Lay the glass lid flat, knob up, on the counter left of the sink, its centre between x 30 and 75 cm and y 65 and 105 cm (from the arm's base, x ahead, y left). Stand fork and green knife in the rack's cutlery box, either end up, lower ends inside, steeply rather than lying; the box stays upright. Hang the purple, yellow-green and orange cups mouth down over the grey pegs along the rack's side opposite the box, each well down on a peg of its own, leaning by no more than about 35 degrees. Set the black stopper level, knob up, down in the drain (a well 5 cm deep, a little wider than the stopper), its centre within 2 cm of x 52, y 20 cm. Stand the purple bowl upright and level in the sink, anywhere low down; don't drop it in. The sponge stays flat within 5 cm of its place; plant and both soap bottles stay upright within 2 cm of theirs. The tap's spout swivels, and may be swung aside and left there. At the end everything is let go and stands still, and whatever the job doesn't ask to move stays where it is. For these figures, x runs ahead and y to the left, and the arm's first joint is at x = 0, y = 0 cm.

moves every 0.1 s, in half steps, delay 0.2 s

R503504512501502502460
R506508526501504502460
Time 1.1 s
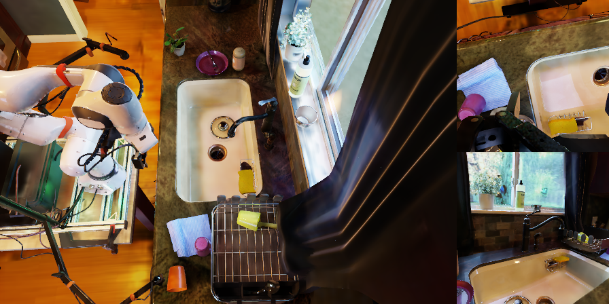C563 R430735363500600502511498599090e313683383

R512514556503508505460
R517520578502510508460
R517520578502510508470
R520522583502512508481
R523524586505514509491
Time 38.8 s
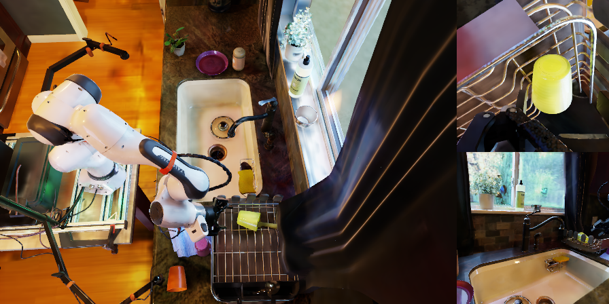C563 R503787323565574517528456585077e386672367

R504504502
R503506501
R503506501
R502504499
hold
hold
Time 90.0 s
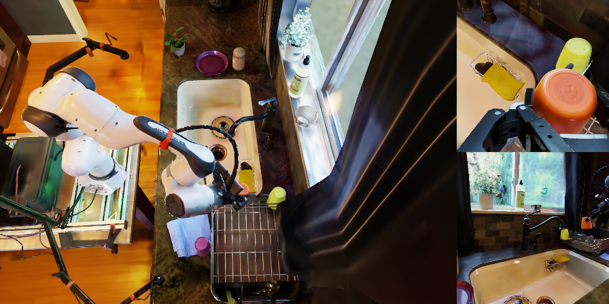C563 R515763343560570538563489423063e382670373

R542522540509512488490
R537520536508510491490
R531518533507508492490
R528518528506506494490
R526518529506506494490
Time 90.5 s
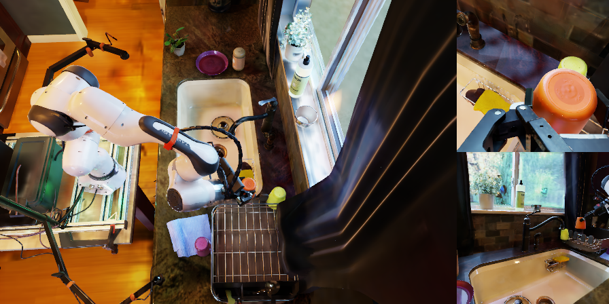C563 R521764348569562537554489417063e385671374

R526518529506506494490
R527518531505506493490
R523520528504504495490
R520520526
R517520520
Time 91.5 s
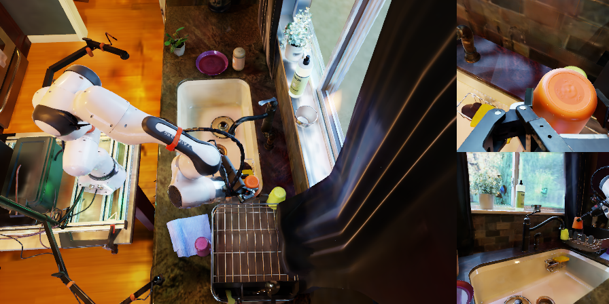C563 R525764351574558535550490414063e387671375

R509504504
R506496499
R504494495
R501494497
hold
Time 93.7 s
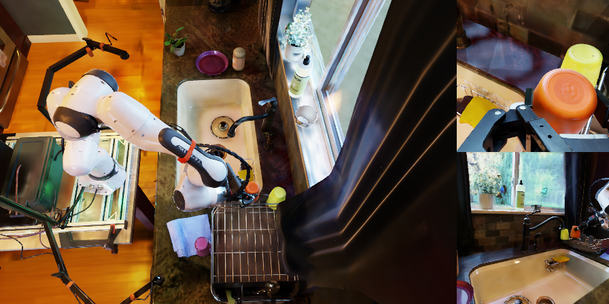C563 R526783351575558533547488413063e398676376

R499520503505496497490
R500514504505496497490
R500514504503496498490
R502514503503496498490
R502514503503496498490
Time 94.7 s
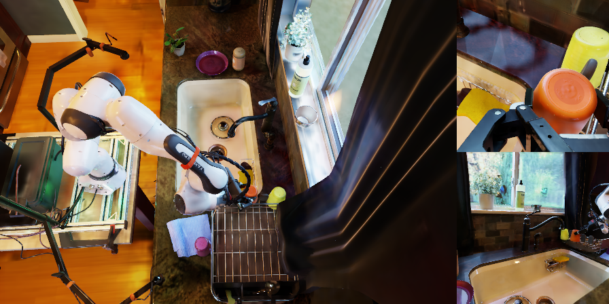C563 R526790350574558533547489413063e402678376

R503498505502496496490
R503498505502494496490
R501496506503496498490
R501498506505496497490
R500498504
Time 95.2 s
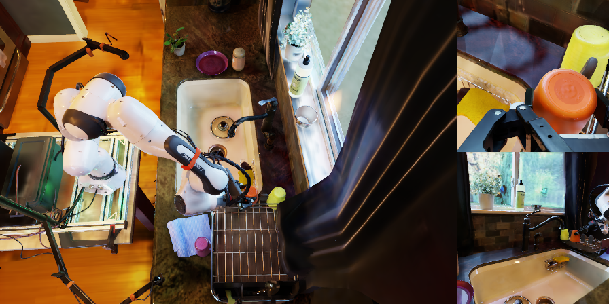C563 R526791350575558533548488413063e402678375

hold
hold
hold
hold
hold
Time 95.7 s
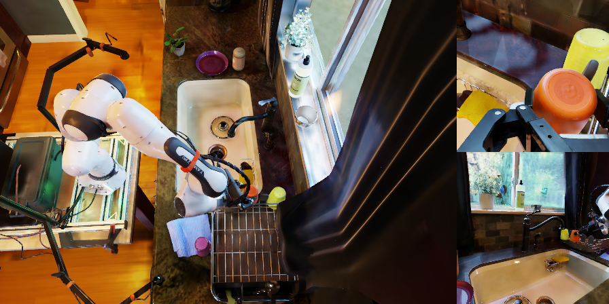C563 R526790351575556535549490413063e403678375

hold
hold
hold
R500500500498500501514
R500500500498500501512
R499500498498500501512
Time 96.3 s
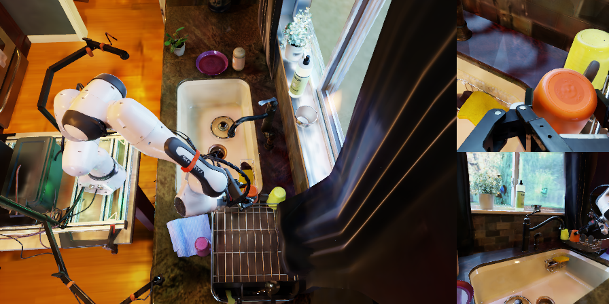C563 R526790351575556536549490413063e403678375

R497502499498500501505
R495496499
R491490496
R481470490
R470450485
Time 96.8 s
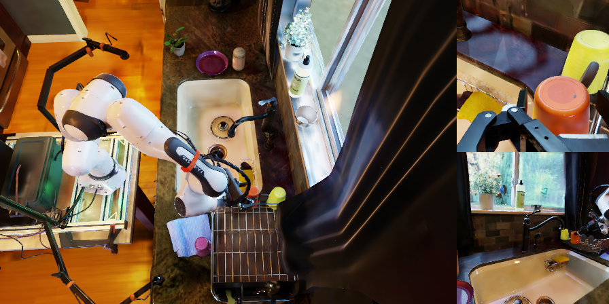C563 R526790351575556536549489413075e402678375

R455432475500502504500
R440420468500506507500
R425430455496510516500
R417444444491514524500
R427460454491514524500
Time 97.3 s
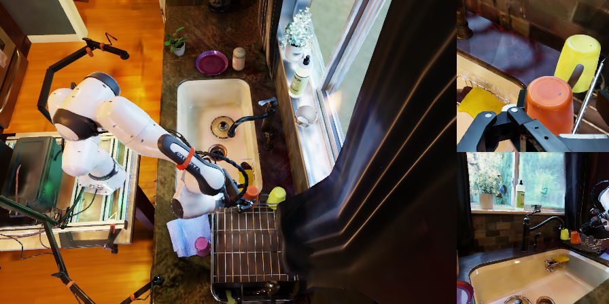C563 R523783346573558535551488415075e397676374

R428470452490516527500
R427478446490518531500
R433484449491516528500
R431486445493518527500
R426490441492520530500
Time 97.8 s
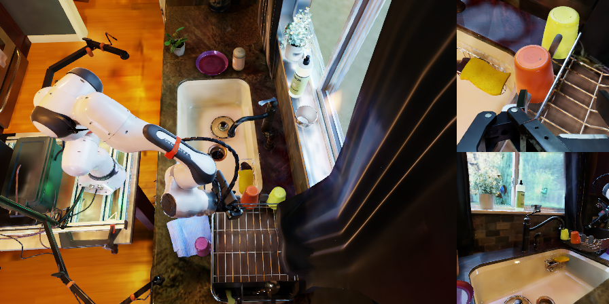C563 R512777335564573525547488413075e386671373

R433492449493518527500
R432496447493520527500
R429500446494520529500
R437502456496518525500
R434506455498518529500
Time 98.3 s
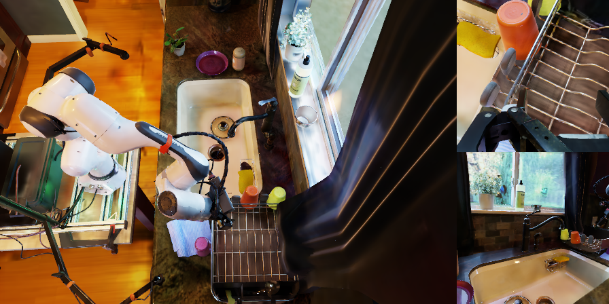C563 R501776323550585514542490410075e381670372

R429512453500518532500
R437510460501516530500
R439510455501518530500
R443510454501518530500
R448512454501518530500
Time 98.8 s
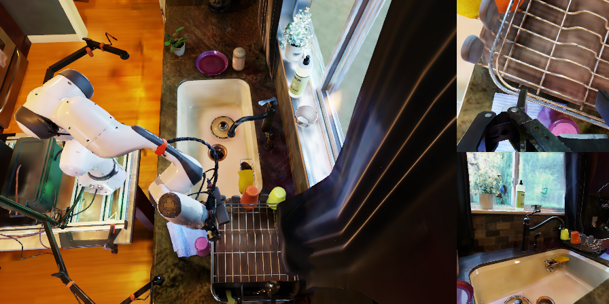C563 R490779312534594506535493407075e380670370

R465510467501514522500
R472510472502512520500
R477510476501510518500
R477508476501510518500
R478506478500510516500
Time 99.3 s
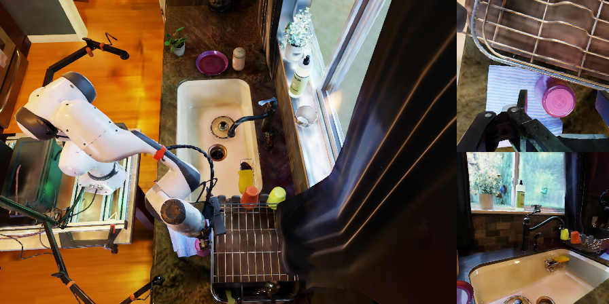C563 R481782305521598503529497404075e381670369

R482502481501510513500
R485500486502508511500
R486500487502508511500
R486500487502508511500
R485500486502508511500
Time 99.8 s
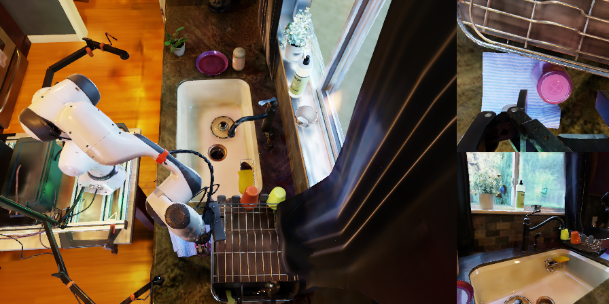C563 R478784301513599502525498403075e383671368

R487500489501506509500
R492498493501504506500
R495498499501504506500
R496496500502504503500
R498494501
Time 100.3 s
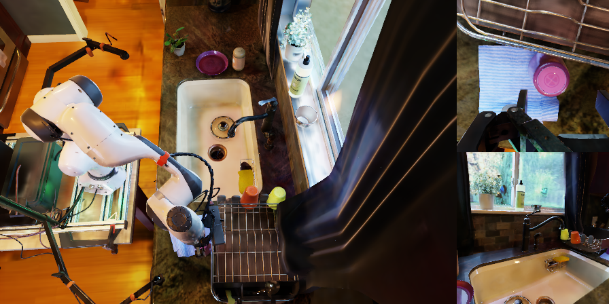C563 R476784299510599501524499403075e385671368

R498494501
R498494501
hold
hold
hold
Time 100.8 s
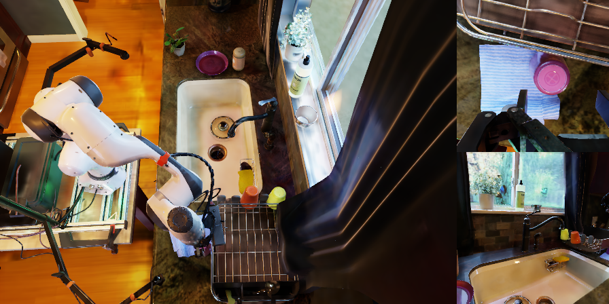C563 R476784299509600502522500403075e385672368

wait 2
R501506502
R501512502
R501526502
R501538502
R503552501
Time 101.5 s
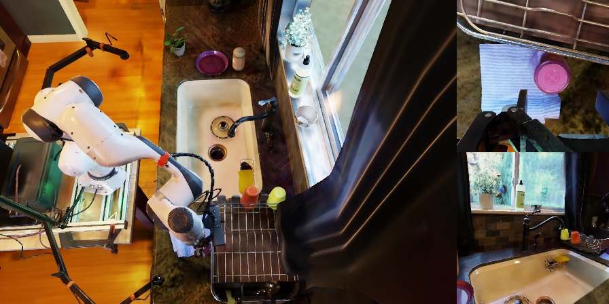C563 R475784299508600502522500402075e385672368

R505564501
R508570502
R508572502499498494500
R511568503500496493500
R511560503500496493500
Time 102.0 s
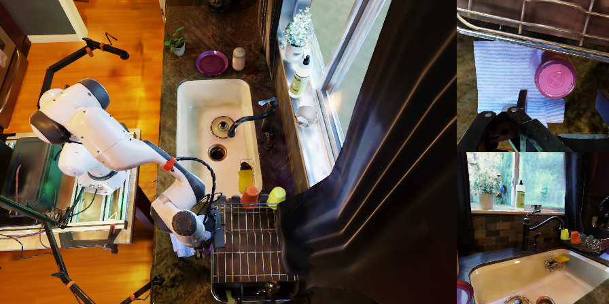C563 R474793299505600502520501402075e390674367

R511552503499496491500
R510534501499496491500
R507528500499496491500
R505524501499496491500
R505524501499498491500
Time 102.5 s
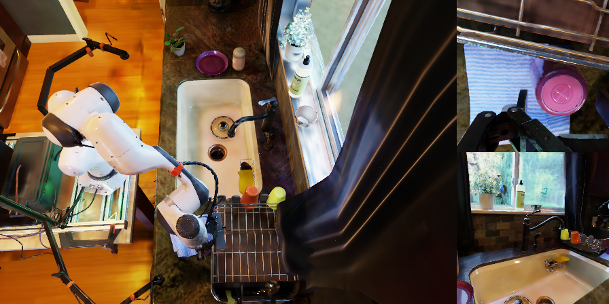C563 R475803300504600502521501402075e396676366

R505524501499498491500
R504522500499498491500
R504522500499496491500
R504522500499496491500
R504518500499496491500
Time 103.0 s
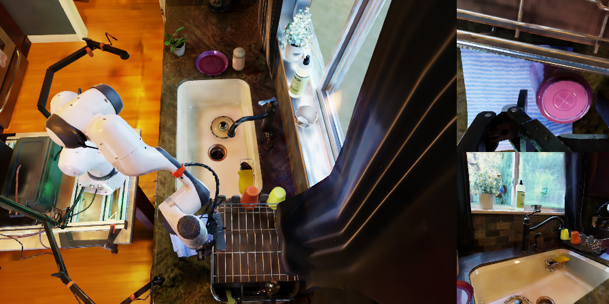C563 R475806300504600502520501402075e398677366

R504514500499498491500
R503510498499498491500
R503506498499498491500
R503506498499496491500
R504504500499496491500
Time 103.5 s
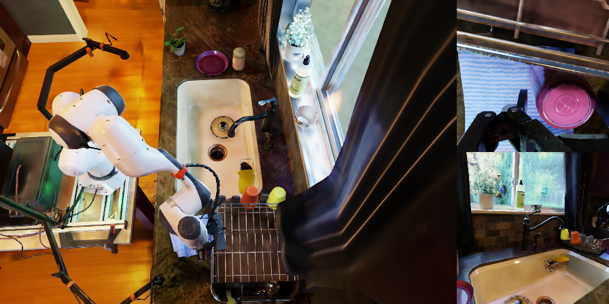C563 R475808300504600502521501402075e399678366

R502504499499498491500
hold
hold
R499496505
R500494504
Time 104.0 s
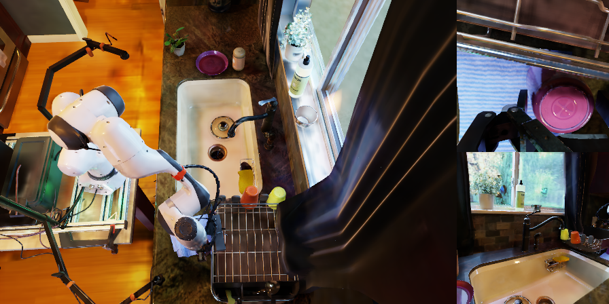C563 R476809299508600502522500402075e399678366

R500494504
R499494503
R499496503
hold
hold
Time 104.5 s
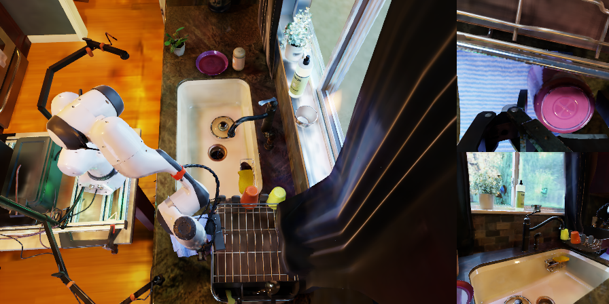C563 R476808299509600502522500402075e399678366

hold
hold
R500502500499500503460
R500500500499500503460
R500500500499500503460
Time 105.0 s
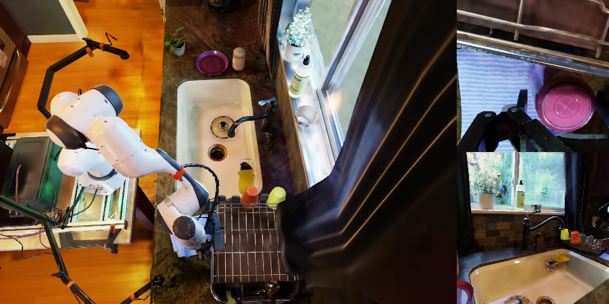C563 R476808300509600502522500402071e398677366

R500500500499500503460
R500500500499500503460
R500500500499500503460
hold
hold
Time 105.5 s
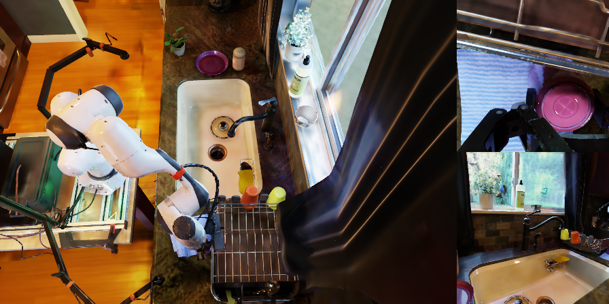C563 R476808300509600502522500402061e398677366

hold
hold
hold
hold
hold
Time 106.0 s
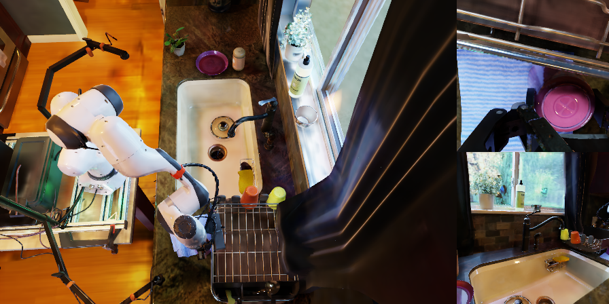C563 R476808300509600502522500403061e398677366

hold
hold
hold
hold
hold
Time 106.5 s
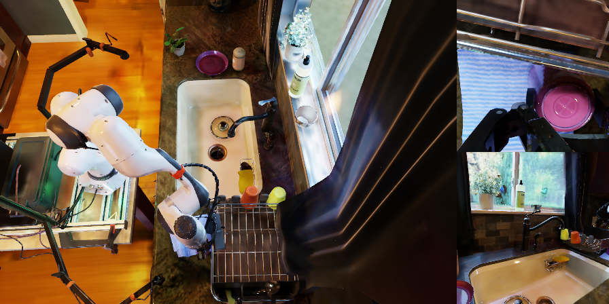C563 R476808300508600502522500402061e398677366

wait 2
R497496499
R495490499
R487472498
R481456499
R476426502
R475400508
R479368512
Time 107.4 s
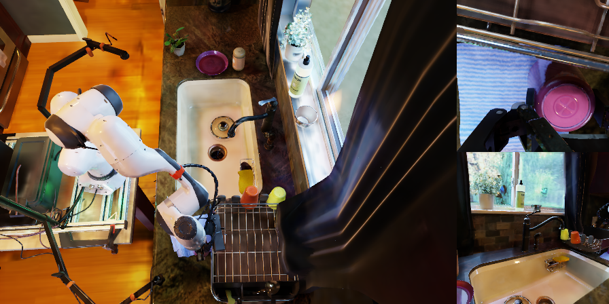C563 R474805298506600501522499402061e395676366

R486346515503500494490
R491340521503500494490
R496344528503500494490
R506374550
R518400571
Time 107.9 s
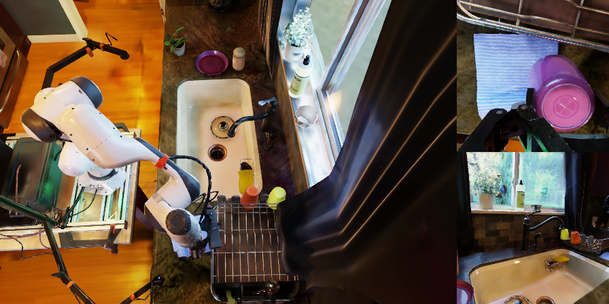C563 R472783298506600501522499402061e384671368

R531440589
R538468598
R539486600
R537496599
R535500600
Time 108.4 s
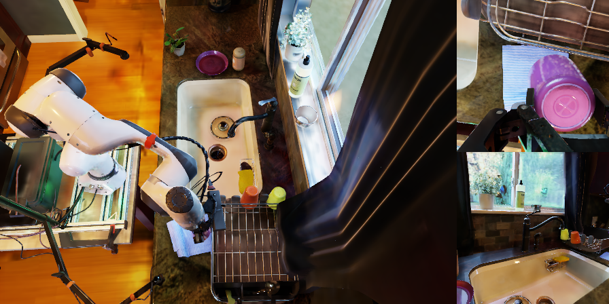C563 R476767309508600502521500402060e374669371

R532498599
R521496576
R520496574
R522494577
R527494586
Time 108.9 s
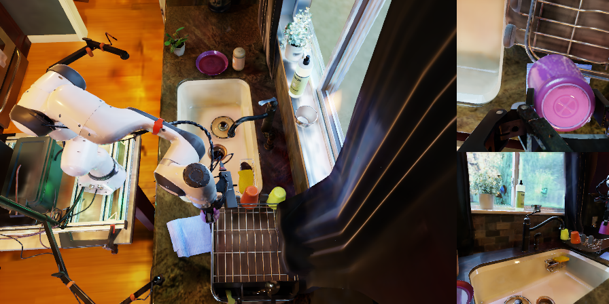C563 R484767325506600502521500402060e375669373

R523496575
R521496569
R517496557
R519496552
R517496546
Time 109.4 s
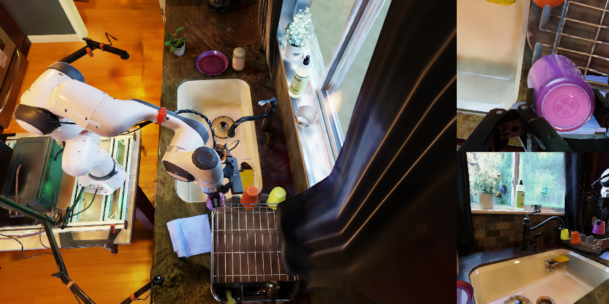C563 R489767338506600502521500402060e376669374

R516498539
R515498533
R514498529
R515498526
R515498526
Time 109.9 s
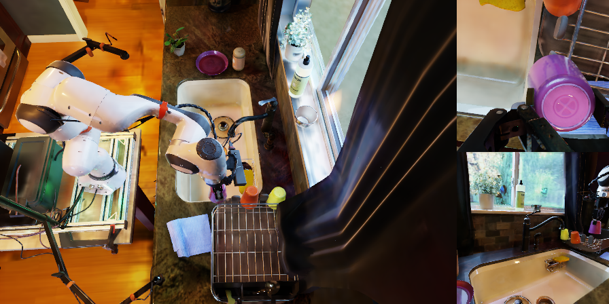C563 R491767345506600502521501402060e376669375

R516498528
R516498523
R515498517
R513498511
R512498509
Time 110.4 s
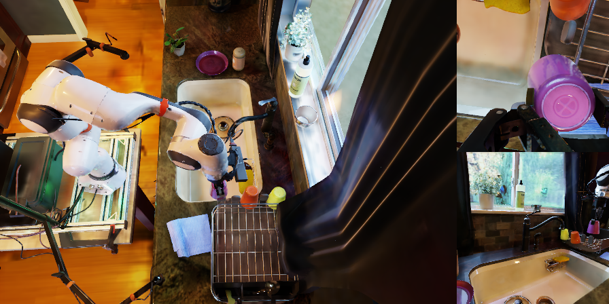C563 R492767348506600502521501402060e376669376

R512498509
R511498507
R507500505
hold
hold
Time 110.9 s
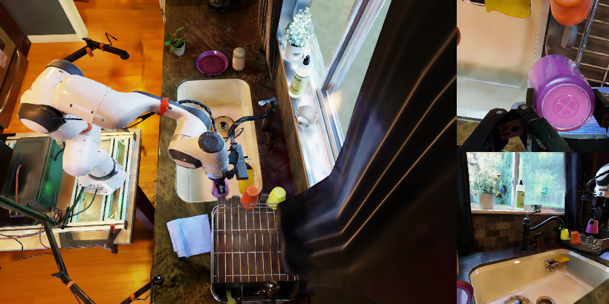C563 R494767349508600501522500402060e376669376

R496502500
R496502500
R497500502
hold
hold
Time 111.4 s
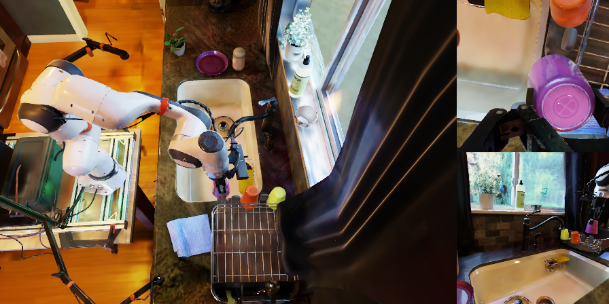C563 R494767349508600501522499402060e376669376

hold
hold
hold
hold
hold
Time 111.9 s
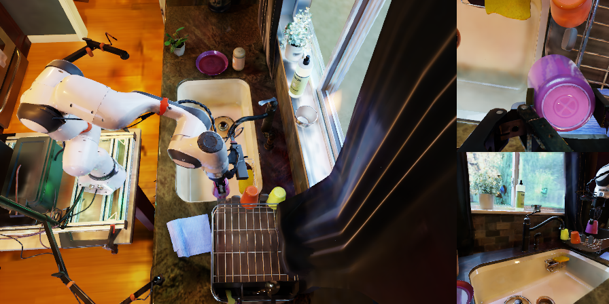C563 R494767349508600502522500402060e376669376

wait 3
R499504498
R499508498
R500518500499500503490
R502528499
R502540499
R506550499497500502490
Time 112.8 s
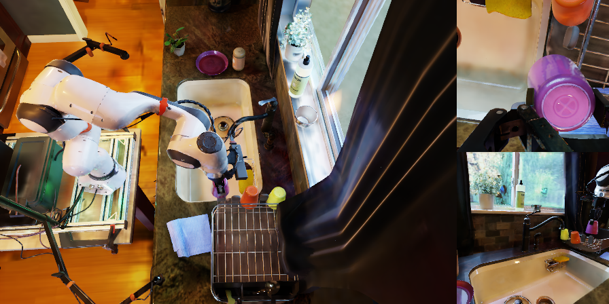C563 R493768349508600502522500402060e376669376

R508556498
R508558498
R509556495
R508554493
R508552491
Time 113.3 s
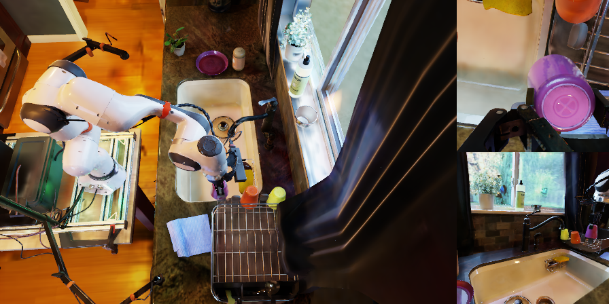C563 R492776350508600501522499402060e378669376

R507552492
R508538493
R506536494
R506534494
R506534494
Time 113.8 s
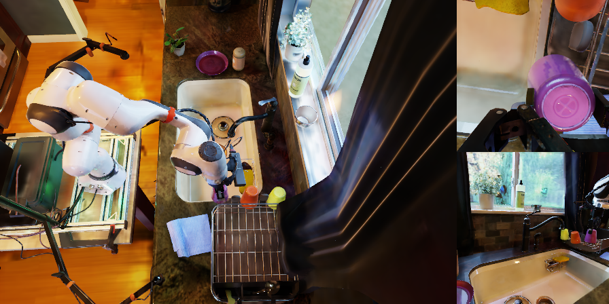C563 R493783349508600500520499402060e382670376

R506528494
R504526495499494503490
R504526495499494503490
R504526495
R504524495
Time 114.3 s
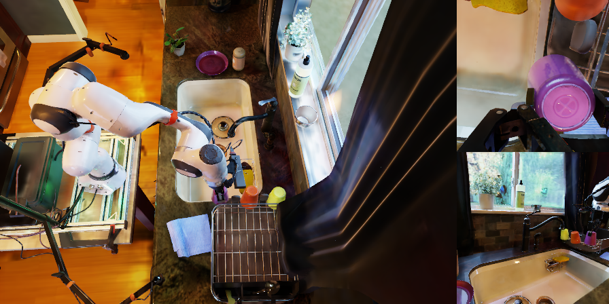C563 R493787349507600500520499402060e384670376

R505522497
R505522497
R505518497
R505516497
R503512498
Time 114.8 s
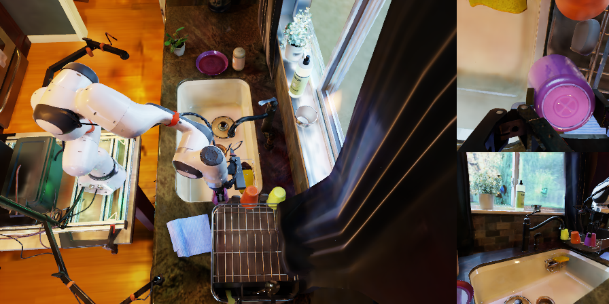C563 R493790348507600500520499402060e385671376

R503510498
R503510498
R503510498
R503510498
R503510498
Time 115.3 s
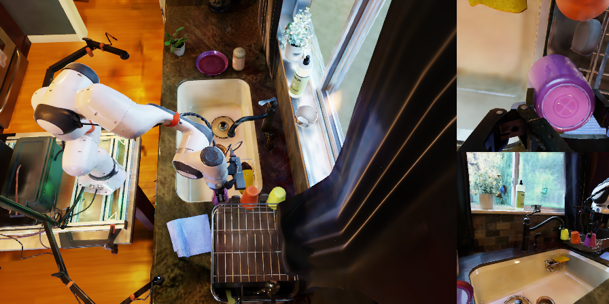C563 R493790348507600500521499402060e386671376

R503508498
R502504499
hold
hold
R498496501
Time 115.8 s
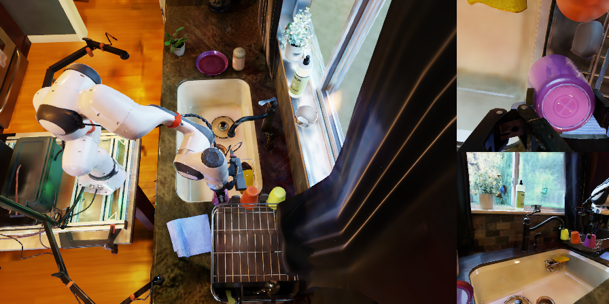C563 R493792348507600500522499402060e387671376

R498496501
R498496501
R498496501
R498496501
R498496501
R498496501
R498496501
R498496501
R498496501
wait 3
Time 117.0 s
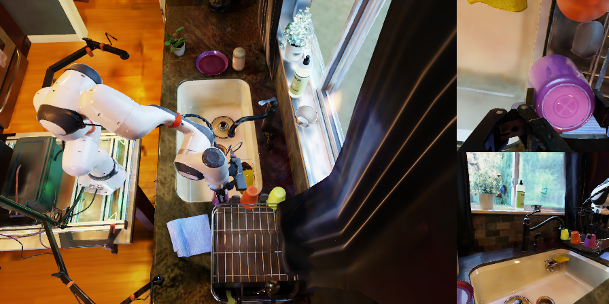C563 R493792348506600500522499403060e388671376

R500498500500500500514
R500498500500500500514
R500498500500500500514
R500498500499500498507
R500490500
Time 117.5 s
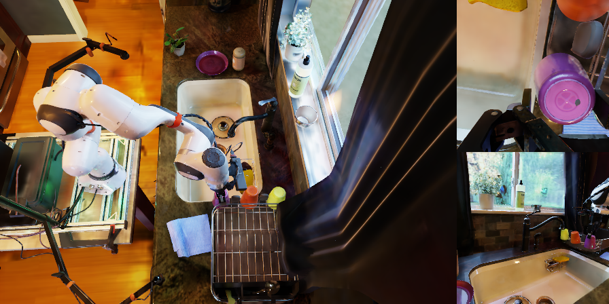C563 R493791348506600500522499402071e387671376

R498482501
R497458499
R496438500
R494420506
R492412514497496499500
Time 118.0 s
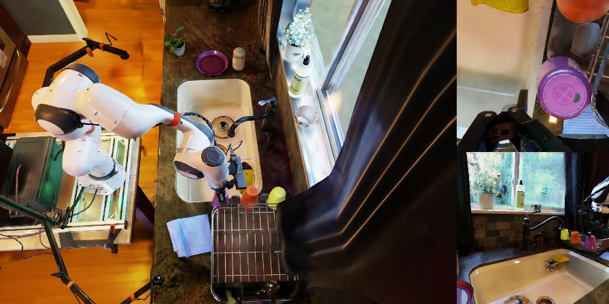C563 R494788348507600501522499403074e385671376

R488430539492490498500
R485454562490486494500
R482474577487484494500
R477490588487482494500
R478494589488482491500
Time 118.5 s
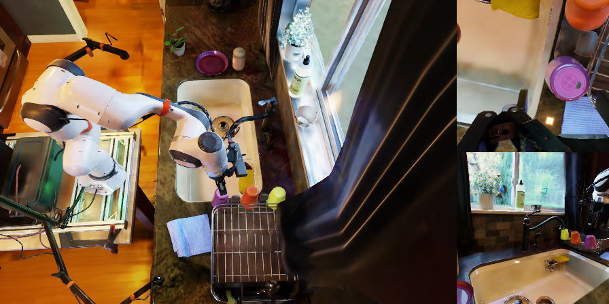C563 R493774355509600501529499404074e377669377

R480496588488482488500
R487498561490486487500
R487496561489486485500
R489496564489486485500
R490494578488482484500
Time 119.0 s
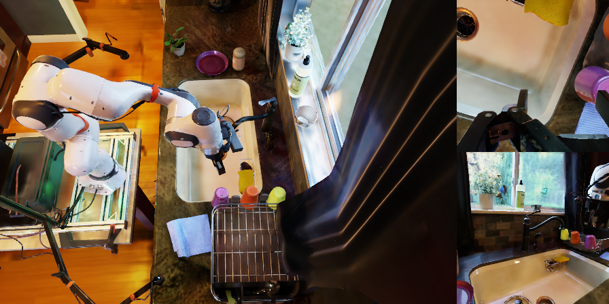C563 R490772372511599499541494409074e369668378

R492496562492488486500
R492496565491486484500
R493496567491486484500e465500520
R491494579490482483500e465500523
R494496561492488486500
